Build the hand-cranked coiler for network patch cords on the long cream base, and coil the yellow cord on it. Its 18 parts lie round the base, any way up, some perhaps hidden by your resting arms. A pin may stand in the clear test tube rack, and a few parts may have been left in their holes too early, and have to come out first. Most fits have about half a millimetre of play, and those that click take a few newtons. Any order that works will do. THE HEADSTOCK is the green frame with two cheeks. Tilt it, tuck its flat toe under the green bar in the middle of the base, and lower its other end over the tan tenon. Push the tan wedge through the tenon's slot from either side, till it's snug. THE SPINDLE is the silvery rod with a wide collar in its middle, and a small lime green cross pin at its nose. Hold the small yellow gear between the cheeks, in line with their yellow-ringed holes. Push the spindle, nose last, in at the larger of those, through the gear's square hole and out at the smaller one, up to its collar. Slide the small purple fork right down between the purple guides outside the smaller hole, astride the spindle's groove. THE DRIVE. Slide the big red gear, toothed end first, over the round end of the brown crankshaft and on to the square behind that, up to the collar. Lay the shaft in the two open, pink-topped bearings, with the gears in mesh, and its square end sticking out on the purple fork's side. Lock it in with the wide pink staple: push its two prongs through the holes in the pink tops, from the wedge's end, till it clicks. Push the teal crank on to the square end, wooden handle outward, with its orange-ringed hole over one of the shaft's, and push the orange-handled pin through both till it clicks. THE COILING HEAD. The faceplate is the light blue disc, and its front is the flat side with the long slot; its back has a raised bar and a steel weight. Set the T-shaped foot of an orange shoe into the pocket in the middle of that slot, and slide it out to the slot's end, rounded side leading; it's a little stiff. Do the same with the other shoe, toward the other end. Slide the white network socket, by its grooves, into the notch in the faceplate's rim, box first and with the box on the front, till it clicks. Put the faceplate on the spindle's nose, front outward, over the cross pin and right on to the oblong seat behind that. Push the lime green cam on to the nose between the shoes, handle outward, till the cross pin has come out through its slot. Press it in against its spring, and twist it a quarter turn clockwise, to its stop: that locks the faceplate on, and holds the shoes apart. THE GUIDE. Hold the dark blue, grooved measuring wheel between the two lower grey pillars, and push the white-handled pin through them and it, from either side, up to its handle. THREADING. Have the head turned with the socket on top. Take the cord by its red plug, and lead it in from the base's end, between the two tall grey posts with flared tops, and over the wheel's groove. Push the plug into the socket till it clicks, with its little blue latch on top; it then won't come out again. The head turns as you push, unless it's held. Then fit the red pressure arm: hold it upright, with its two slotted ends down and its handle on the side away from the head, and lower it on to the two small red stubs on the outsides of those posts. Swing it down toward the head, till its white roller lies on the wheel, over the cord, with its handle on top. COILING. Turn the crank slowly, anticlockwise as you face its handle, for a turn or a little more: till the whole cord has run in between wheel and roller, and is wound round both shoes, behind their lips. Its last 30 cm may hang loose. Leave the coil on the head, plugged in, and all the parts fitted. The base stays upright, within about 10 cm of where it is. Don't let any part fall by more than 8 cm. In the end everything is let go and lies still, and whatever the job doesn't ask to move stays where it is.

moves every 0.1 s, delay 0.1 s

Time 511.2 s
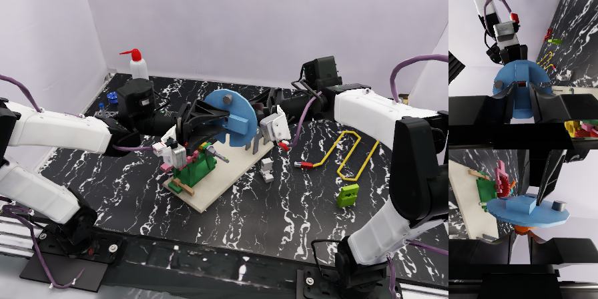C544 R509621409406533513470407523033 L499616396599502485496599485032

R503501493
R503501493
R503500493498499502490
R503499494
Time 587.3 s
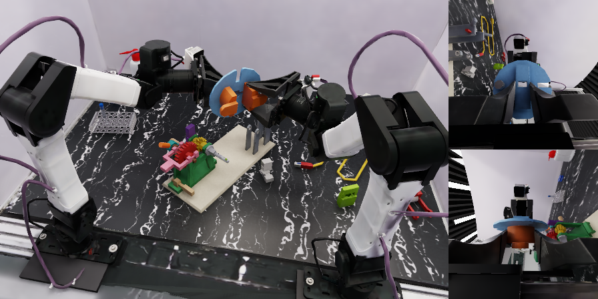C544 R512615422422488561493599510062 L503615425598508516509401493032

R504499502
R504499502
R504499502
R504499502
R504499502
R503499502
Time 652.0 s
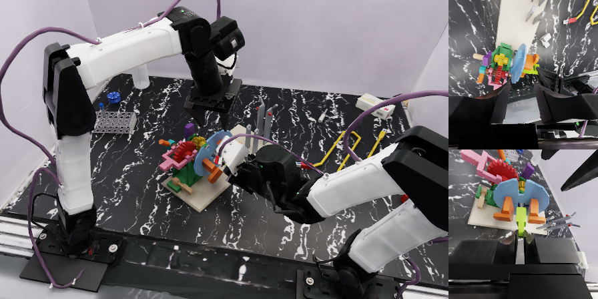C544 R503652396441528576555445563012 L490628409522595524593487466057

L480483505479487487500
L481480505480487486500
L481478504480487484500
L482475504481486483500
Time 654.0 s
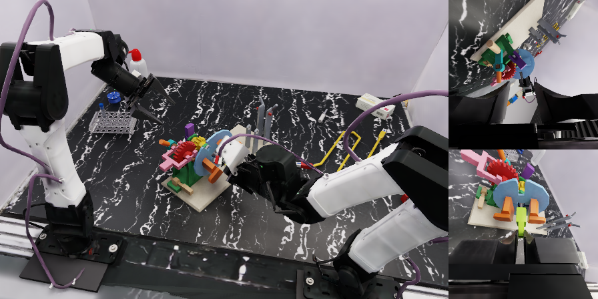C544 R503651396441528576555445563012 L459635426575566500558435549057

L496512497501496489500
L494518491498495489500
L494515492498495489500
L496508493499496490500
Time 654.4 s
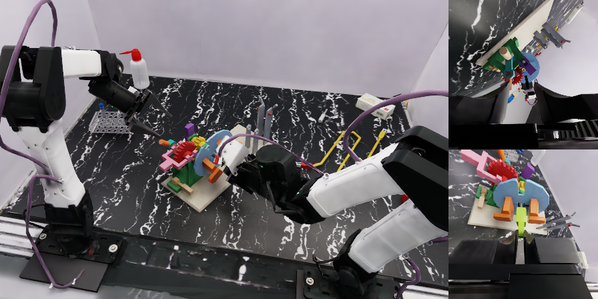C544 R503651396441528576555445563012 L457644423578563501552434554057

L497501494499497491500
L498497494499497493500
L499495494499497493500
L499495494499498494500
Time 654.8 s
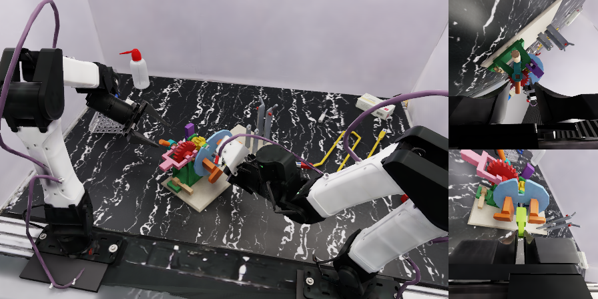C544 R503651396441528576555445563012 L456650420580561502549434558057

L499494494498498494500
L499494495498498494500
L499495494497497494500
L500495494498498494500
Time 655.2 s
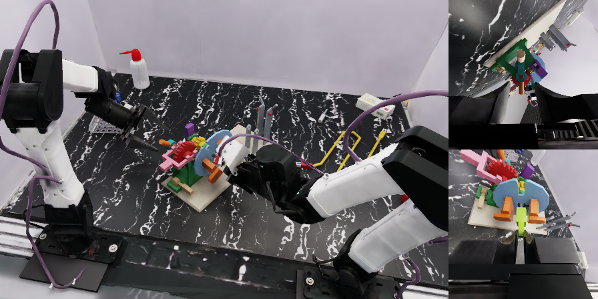C544 R503651396441528576555445563012 L455651419580560501548435559057

L500492497499498494500
L501489499500498494500
L501488500500498494500
L501488500500498494500
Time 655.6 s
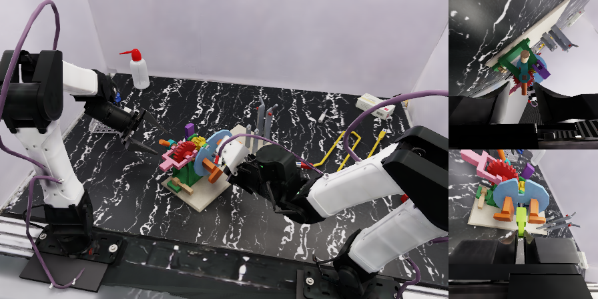C544 R503651396441528576555445563012 L455653418580560501547436560057

L501488500499499494500
L501488499499499494500
L501490499499499495500
L501492499500499497500
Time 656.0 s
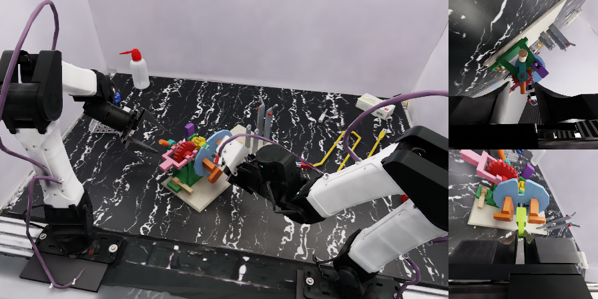C544 R503651396441528576555445563012 L455651418582557502544434560057

L501495499
L500498499
hold
L499502499
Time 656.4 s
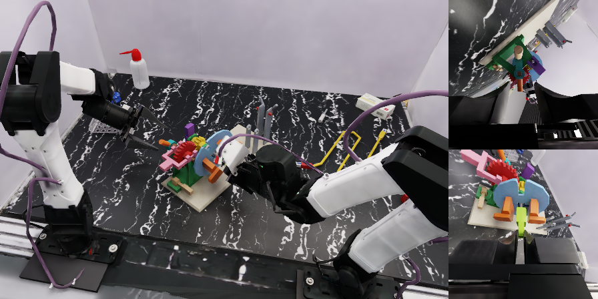C544 R503651396441528576555445563012 L455649418583555503543432560057

L500502499
L500502499
L500502499
L500502499
L500502499
L500502499
L500502500
L503503497498504500500
L506504495497507499500
L509506495497508499500
L511505498498509498500
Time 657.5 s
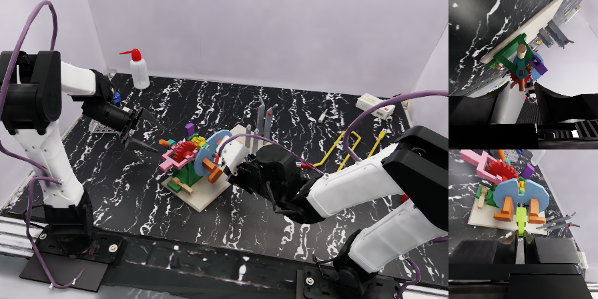C544 R503651396441528576555445563012 L455650417583556500543435563057

L514504503502510498500
L515503506503509498500
L514502507504507497500
L513502505503505497500
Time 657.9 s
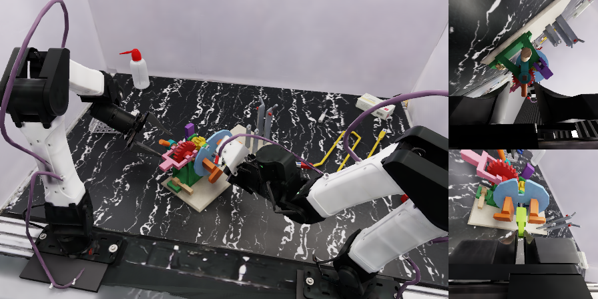C544 R503651396441528576555445563012 L459654415583555491548437561057

L512501505504504498500
L512502505504503498500
L512503504503502498500
L512504504
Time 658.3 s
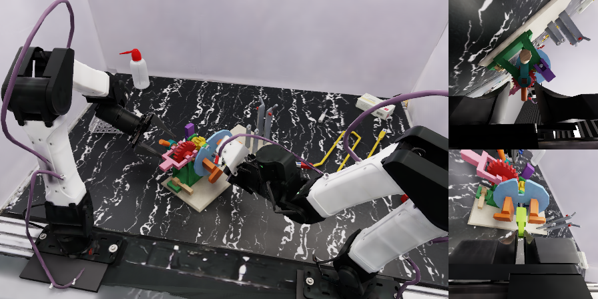C544 R503651396441528576555445563012 L461654415583555490550436559057

L510504502501501498500
L508504501
L506503501
L505502502
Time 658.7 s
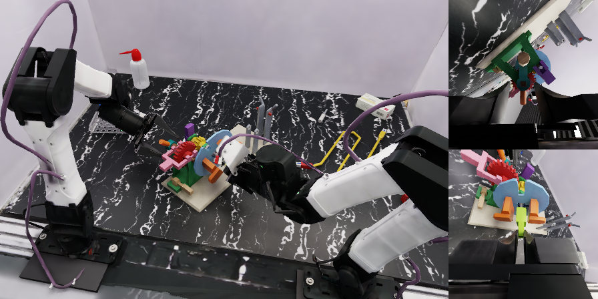C544 R503651396441528576555445563012 L462655415583555490549436559057

L505502501
L505502501
L504502501
L502501500
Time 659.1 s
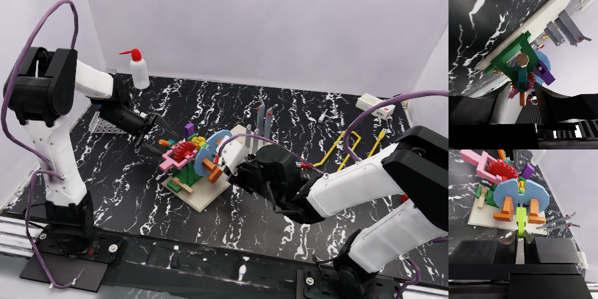C544 R503651396441528576555445563012 L463655415583554489549436558057

hold
hold
hold
L500500500500500500460
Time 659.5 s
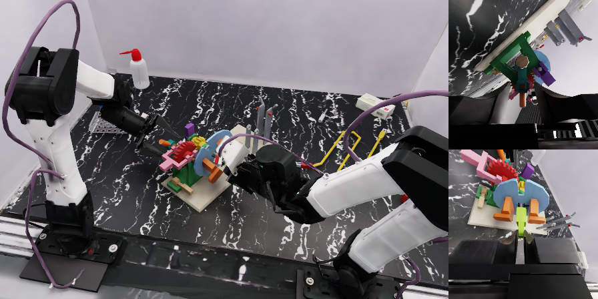C544 R503651396441528576555445563012 L464655416584554489549435558057

L500500500500500500460
L500500500500500500460
L500500500500500500473
L500500500500500501473
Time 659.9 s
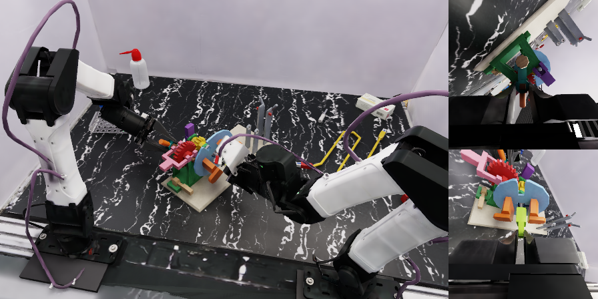C544 R503651396441528576555445563012 L464655416584554489549435558028

L500500500500500501473
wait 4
R501499500
R501499501
R498499504499500501490
R494498506
R494498505
R493498506499500502490
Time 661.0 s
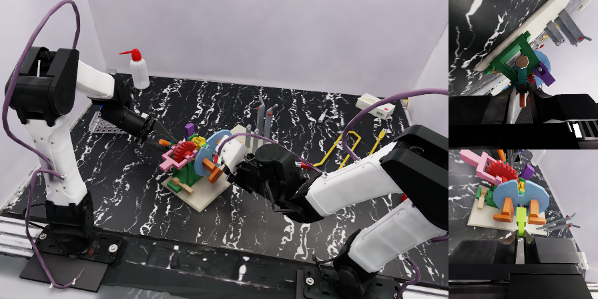C544 R502651397441528576555445563012 L464655416584554489549435558028

R493498505
R493498506498501503490
R492498507498501503490
R492497507498501503490
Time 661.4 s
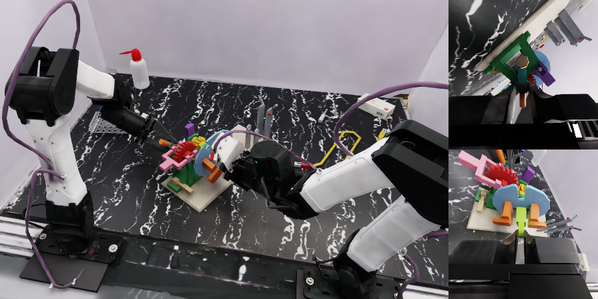C544 R500651399441529575555446564012 L464655416584554489549435559028

R492497507499500503490
R495497505
R496497503
R497497502
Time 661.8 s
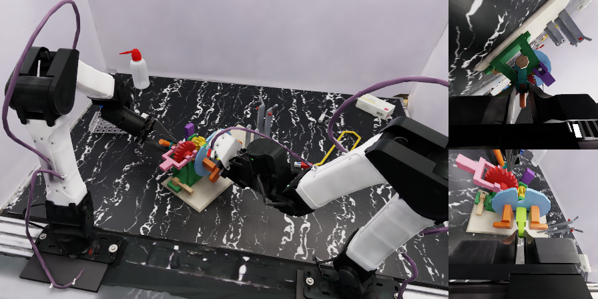C544 R499651400441529575556447564012 L464655416584554489549435559028

R497497502
R497497502
R497497502
R497497502
R497497501
R497497501
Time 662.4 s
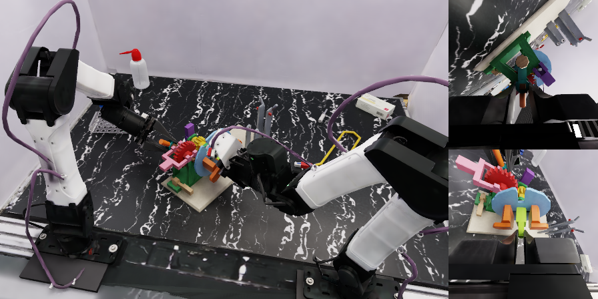C544 R499651400441529575556448564012 L464655416584554489549435559028

R497497501
R498497501
R498497501
R498497501
R493495499500498503490
R488492497500496505490
R489494497493495510490 L500500499498500501490
R490495497486495514490 L500500499497500502490
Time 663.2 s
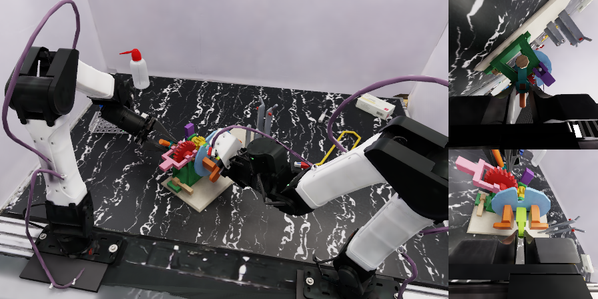C544 R499651400441529575557449564012 L463655416583554489549436558028

R490494497482494519490 L500500499496500502490
R491493497479494521490 L500501499495501503490
R491492497478494521490 L500501498495500503490
R491491497478495521490 L500501498494500502490
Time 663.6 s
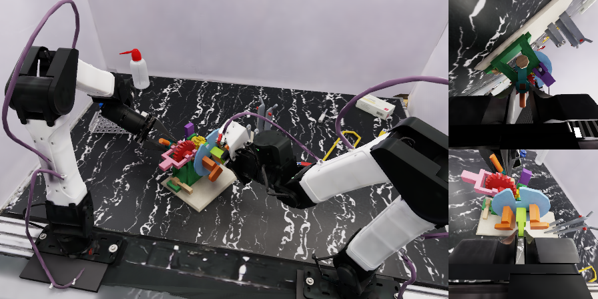C544 R499651401435531569563472572012 L463655416581557489552438558028

R492491497479495521490 L500502497493500502490
R492490498480496521490 L500502497492500502490
R493490498481496521490 L500502497491500502490
R493489499481496520490 L500502497491499502490
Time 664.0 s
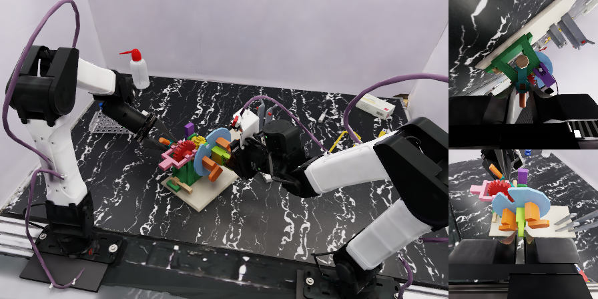C544 R499651401429533562565500576012 L463655416580559487554440559028

R494489499482496520490 L500502497491499502490
R494488500482496520490 L500502497491499502490
R494488500483497520490 L500502497491499502490
R495488500483497520490 L500502497491499502490
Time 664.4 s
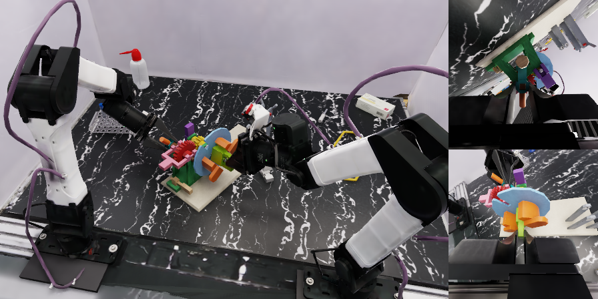C544 R500651402423533555563524574012 L463655416578560486555443561028

R495488501484497520490 L500502497491499503490
R496488501484497521490 L500502497491499503490
R496488502484498521490 L500502497491499503490
R497487503484498520490 L500502497491499502490
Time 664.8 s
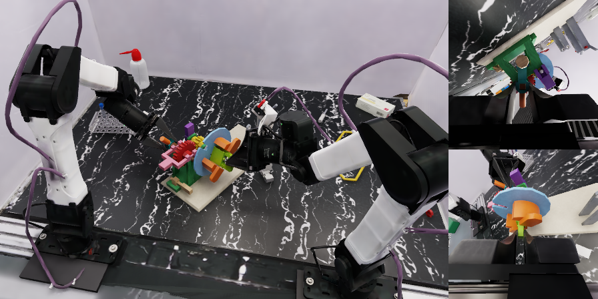C544 R500651402417529548556549567012 L463655416577562484557446562028

R497487503484498520490 L500502497490499502490
R497487503485499520490 L500502497490499502490
R498490503485500518490 L500502497491499502490
R499492503487500516490 L501502498492499502490
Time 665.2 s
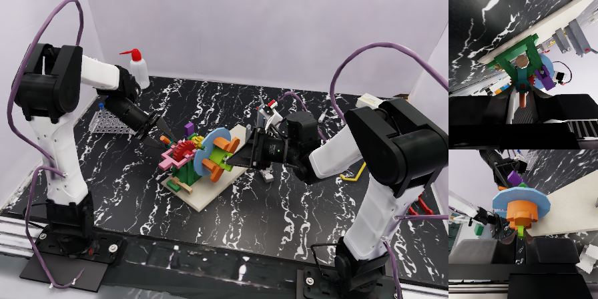C544 R501651403412524542545571555012 L463655416575564482558450564028

R499493502489501513490 L501502498492498502490
R499495501493501508490 L501502498493498501490
R500498500496502503490 L501502498493498501490
R500500499497502501490 L501501499494498500490
